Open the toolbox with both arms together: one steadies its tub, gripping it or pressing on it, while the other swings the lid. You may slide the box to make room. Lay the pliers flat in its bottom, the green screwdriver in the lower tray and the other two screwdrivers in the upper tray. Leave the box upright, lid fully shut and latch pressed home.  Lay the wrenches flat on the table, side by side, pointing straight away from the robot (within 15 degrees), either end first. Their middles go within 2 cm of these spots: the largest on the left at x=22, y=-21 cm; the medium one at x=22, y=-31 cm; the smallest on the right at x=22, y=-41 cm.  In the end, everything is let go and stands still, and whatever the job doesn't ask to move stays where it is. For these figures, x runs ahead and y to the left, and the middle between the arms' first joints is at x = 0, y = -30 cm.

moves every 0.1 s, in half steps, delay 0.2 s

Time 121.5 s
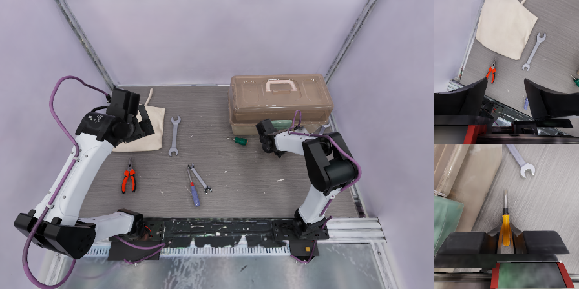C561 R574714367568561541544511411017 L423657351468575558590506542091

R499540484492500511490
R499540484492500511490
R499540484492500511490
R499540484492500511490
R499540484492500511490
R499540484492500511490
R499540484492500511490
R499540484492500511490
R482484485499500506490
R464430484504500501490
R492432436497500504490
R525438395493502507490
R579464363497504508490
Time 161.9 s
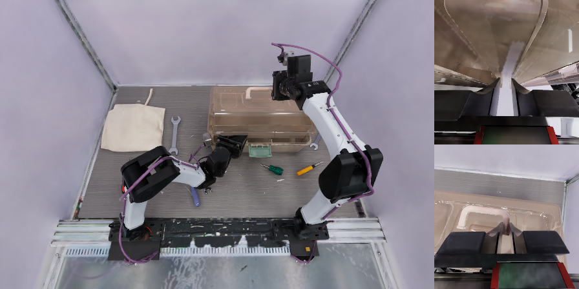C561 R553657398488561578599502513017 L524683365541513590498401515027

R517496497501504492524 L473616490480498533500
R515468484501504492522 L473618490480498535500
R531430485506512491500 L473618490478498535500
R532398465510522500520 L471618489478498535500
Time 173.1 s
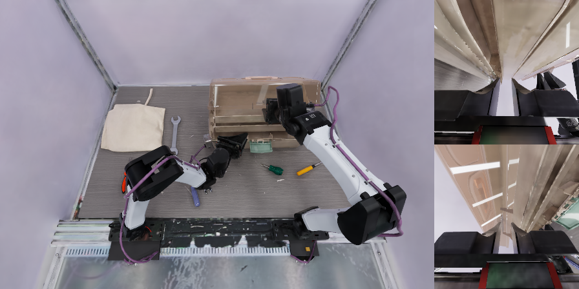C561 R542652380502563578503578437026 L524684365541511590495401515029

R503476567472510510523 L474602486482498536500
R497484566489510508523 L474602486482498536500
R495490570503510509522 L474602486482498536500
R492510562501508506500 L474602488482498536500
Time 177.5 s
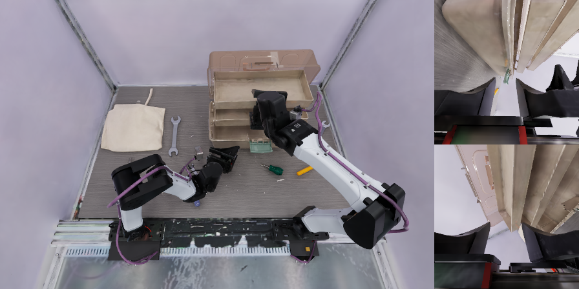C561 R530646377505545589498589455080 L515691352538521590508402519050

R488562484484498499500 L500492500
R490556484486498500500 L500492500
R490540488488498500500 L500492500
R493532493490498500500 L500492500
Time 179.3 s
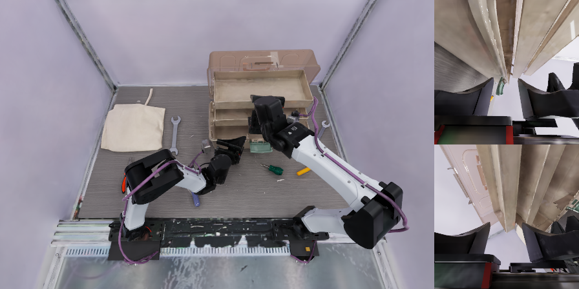C561 R529651375505549587497587452080 L522689362533516593505401515060

R498566524480484497500 L514516525497506508500
R496574534480484497500 L512516514495506505500
R497570542483486495500 L510512514497504506500
R491546543492488499500 L507516507495502503460
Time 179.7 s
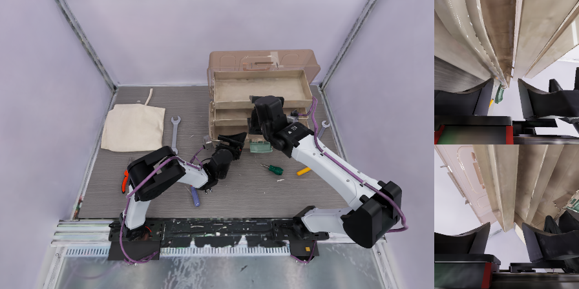C561 R529654376502552586498586449080 L523689366533516593506401515060

R489522545500490500500 L506520501497502504460
R492506551504494503500 L506516503498502502460
R491498557508494503500 L503506507501500496478
R493498558506496503500 L499512508500500498482
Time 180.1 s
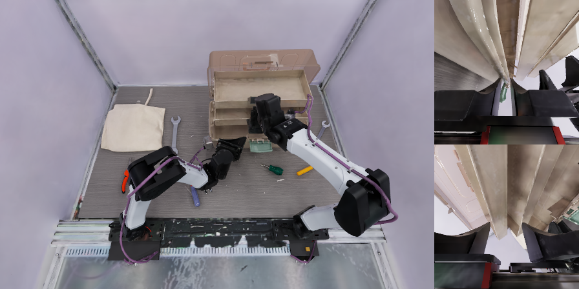C561 R529662382500556583501583444080 L523691366534518592509402516020

R493494558508496503500 L497522508500498500486
R495490544506496503500 L497522508498500502486
R495488532506496501500 L497522508498500502487
R497496518504496501460 L497522508
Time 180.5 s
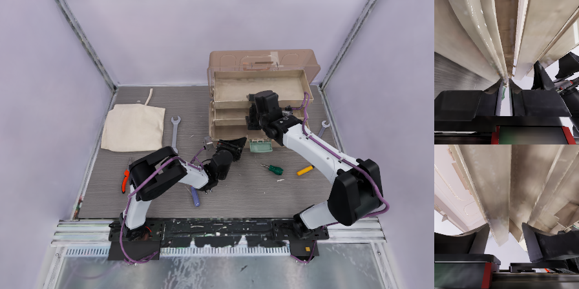C561 R529665387499556583501583444080 L524690365535516592506401515015

R500508512500496498460 L497522506
R500506510500498500460 L497522508
R501514504494496497483 L497522508
R502516502492496497486 L497522508
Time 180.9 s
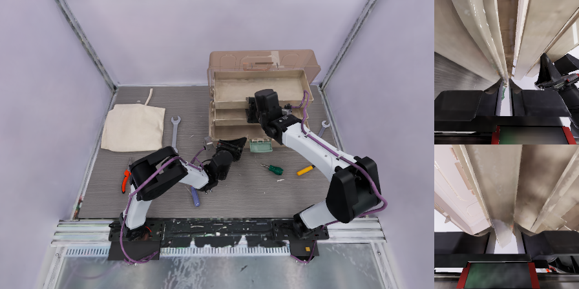C561 R528664390498553585500585447041 L524691365535516592506401515014

R502516502492498497486 L497522508
R502516502492498497486 L497522506
R502516502494498497490 L497520506
R502516502494498497490 L497520506
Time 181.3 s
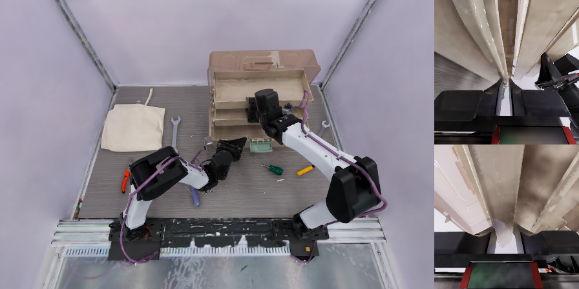C561 R528664390498553585500585447040 L524691365535516592506401515014

R502516502492498497490 L497522506
R502516502492498497490 L497522506
R502516502492498497490 L497522506
R502516502494498497490 L497520506
R502516502494498497490 L497522506497500506490
R502516502494498497490 L497520506497500506490
R502516502494498497490 L497522506497500506490
R502516502494498497490 L497520506497500506490
R502516502494498497490 L497520506497500506490
R502516502494498497490 L497520506497500506490
R502516502494500499490 L497520506497500506490
R502514500 L497522506497500506490
R502514500 L497520506497500506490
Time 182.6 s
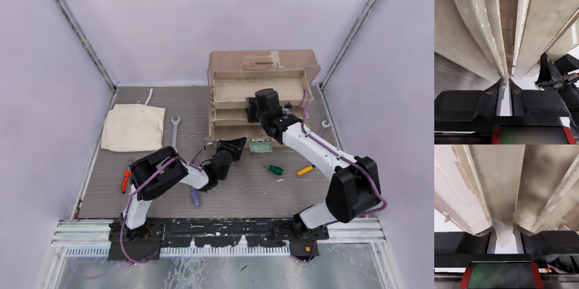C561 R528664390497554584501584446040 L524691365535515592505401514014

R502514500 L497520506495500505490
R500514500 L497520506495500507490
R502514500 L497520504495500507490
R501504508 L497520491495500507490
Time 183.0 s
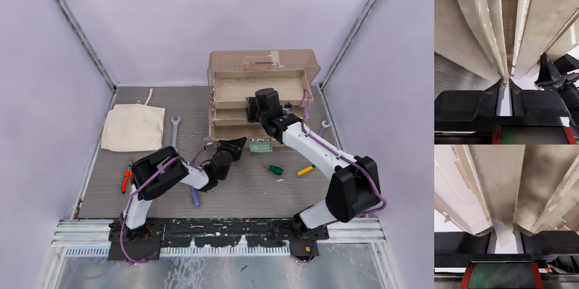C561 R528664390497554584501584446040 L524691366535515592504401514014

R499494516 L497520479495500507490
R500484526498500498490 L497520467495500507490
R498476534502500498490 L497520457495500507490
R499474544511500498490 L492522462495498507490
R501474557516500499490 L494522465495498507490
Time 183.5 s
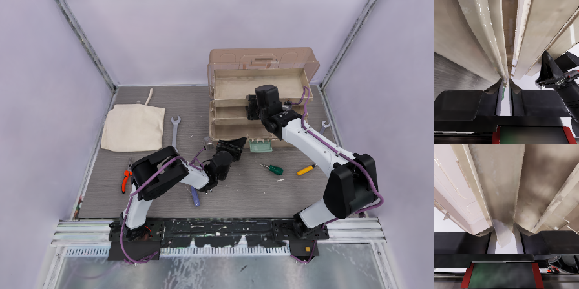C561 R528663392497556583501583444039 L523691365535515593504401514014

R503478569521502497490 L497522469494500509490
R505480582525502498490 L499520471494502509490
R504486590527502498490 L499520471494502509490
R504494588525502498490 L499522471494502509490
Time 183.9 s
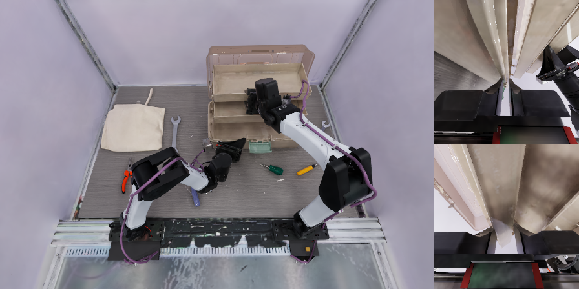C561 R527661398496554584501584446040 L523690365534514593503401514014

R505504582521504497490 L499522471494502511490
R506512576517504497490 L499520471494502511490
R507520570512504498490 L500510474494502511490
R507528566509504497490 L500496476494502511490
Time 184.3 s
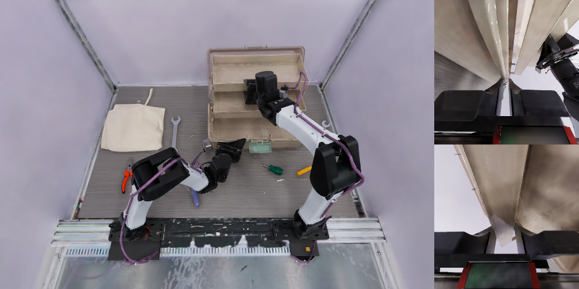C561 R527659411495545589501589455042 L523690364533514593502401514014

R507532556505504497490 L500498478494504511490
R508534548503504496490 L499498480494504511490
R508534538501506496490 L499498484496504512490
R509534534499506496490 L498498486498502510490
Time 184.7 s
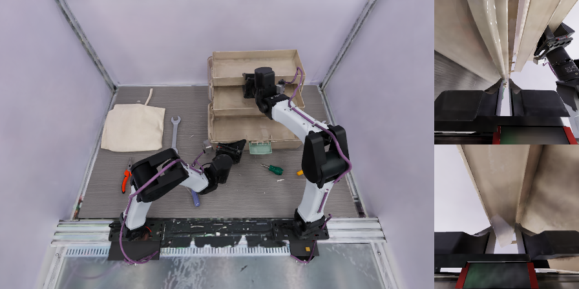C561 R527661422495540591501591460043 L523690363533515593502401515014

R507536532498506498490 L498498488498502510490
R507536532498506498490 L498498489498502510490
R507530521498506498490 L498498489498502510490
R507524509498506498490 L498498489498502510490
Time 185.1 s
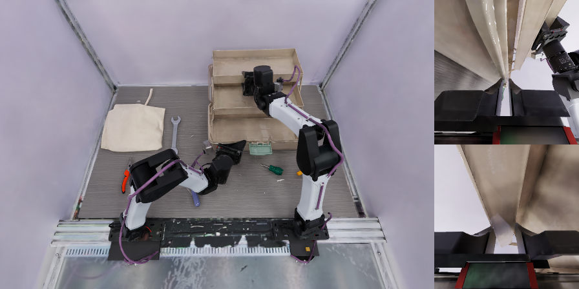C561 R527665428495540592501592460043 L523691362534515593503401515014

R506516499496506497490 L498498489498502510490
R507512495496504497490 L500498490498502510490
R505512495496504497490 L497498491498502510490
R505512495496504497490 L497498493498502510490
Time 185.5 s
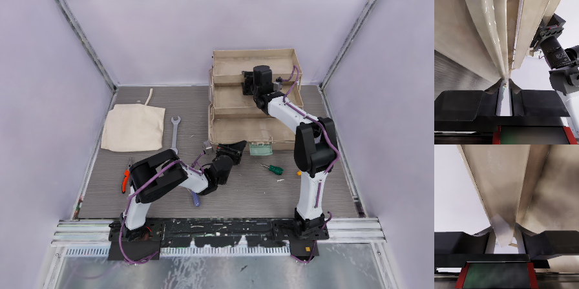C561 R527667430495539592501592461043 L523690362534515593503401515014

R505512495496504497490 L497498493498502510490
R505512495496504497490 L497498493498502510490
R505512495496504497490 L497498491498502510490
R505512495496504497490 L497498491498502510490
R505512495496504497490 L497498491498502510490
R505510495496504497490 L497498493498502510490
R502502498496504497490 L499488496498502510490
R502494500496504497490 L500476500499502508490
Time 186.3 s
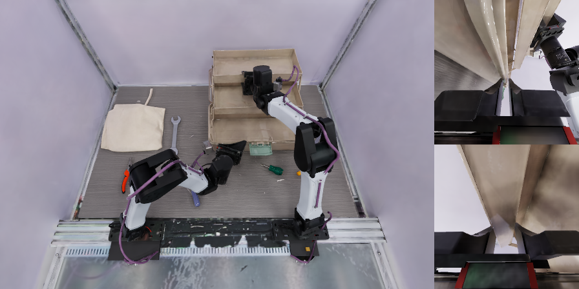C561 R527667430495539592501592461043 L523691362534516593503401516014

R504494501496504497522 L500476500499502508527
R504494501498504498522 L502478498501502506527
R504494503498504498520 L507478497501502504524
R497478508506502501500 L509476497
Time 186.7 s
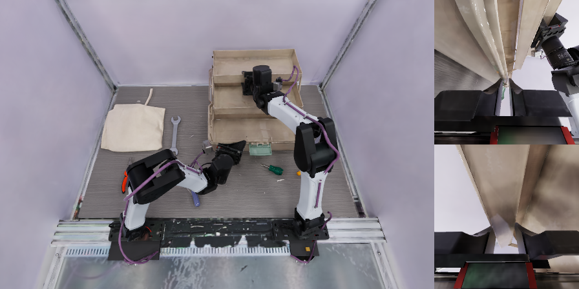C561 R527668430497542591501591458053 L523691361533518593507402517027

R497472508508500501500 L509474497
R497472508508500501500 L508470499503502492500
R497472508508500501500 L508466499503502492500
R497460483508500501500 L500460476504502490500
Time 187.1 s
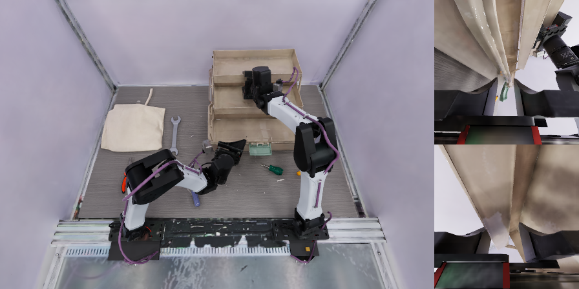C561 R528670429498544590502590456064 L522692361533520592511402517039

R497448459508500501500 L492456450504502490500
R498436435508500501500 L473448433504500490500
R498426413508498503500 L459442426504500490500
R494408400506496503500 L425430441503496494500
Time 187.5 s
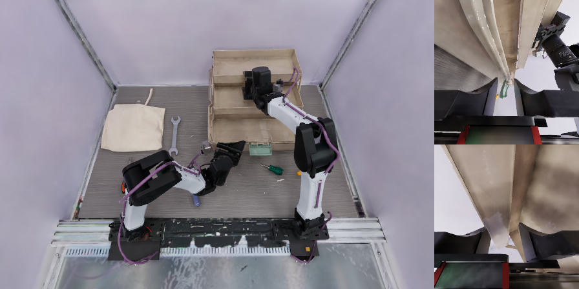C561 R529669428499543590501590457065 L521691358534520592512402517039

R489398397506496503500 L394424454502494500500
R496402388500484486500 L376432466502494525500
R506408379496474473500 L368448474502496551500
R519444384491460456500 L369478485498498577500
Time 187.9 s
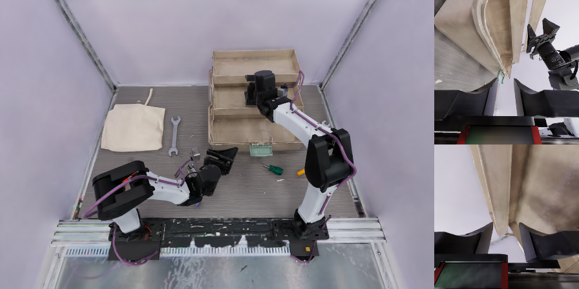C561 R529662414500545589504589455065 L510681347536519592512402515039

R524478392485448443500 L369512485492500596500
R521512398480438438500 L367536480485506607500
R522532402476432435500 L368540478480510610500
R526534401478426438500 L368524476477514604540
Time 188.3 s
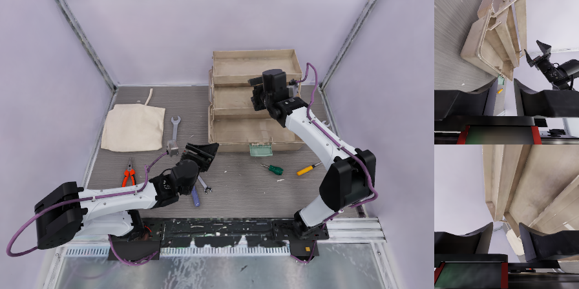C561 R532654398496551586529583452065 L491669344528523593536408512039

R527526399481422442500 L370508475474520595540
R525516397484418447500 L369508468471524589539
R523514396488416451500 L370508467468528584513
R521516396489412458500 L372506463465534577508
